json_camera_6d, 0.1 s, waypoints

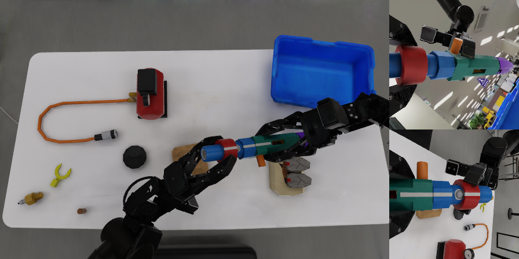R 167 41 658, -77 32 55, -20 -94 27, 46. L 72 44 611, 79 -59 -18, -34 -66 67, 56. Camera 849, -1 -27 -96
{"right": {"position": [0.167, 0.041, 0.658], "rotation": [-0.602, -0.096, -0.793, -0.199, -0.943, 0.266], "gripper": 0.046}, "left": {"position": [0.072, 0.044, 0.611], "rotation": [0.516, 0.469, 0.717, -0.340, -0.656, 0.674], "gripper": 0.056}}

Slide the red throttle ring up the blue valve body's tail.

{"right": {"position": [0.167, 0.041, 0.659], "rotation": [-0.597, -0.094, -0.796, -0.200, -0.944, 0.262], "gripper": 0.035}, "left": {"position": [0.089, 0.043, 0.618], "rotation": [0.508, 0.476, 0.718, -0.345, -0.651, 0.676], "gripper": 0.045}}
